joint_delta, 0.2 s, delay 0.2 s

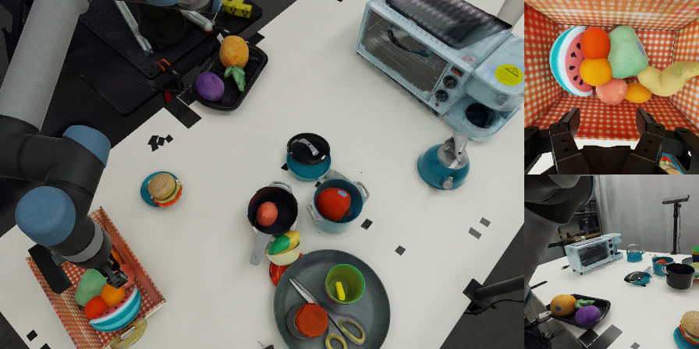R joints -237 -43 53 -99 -89 41, 549 -586 126, 0 2 -100, -99 13 0, 64. Camera 928 -550 971, -31 34 -89, 74 67 0

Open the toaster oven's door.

R560346683475563374491
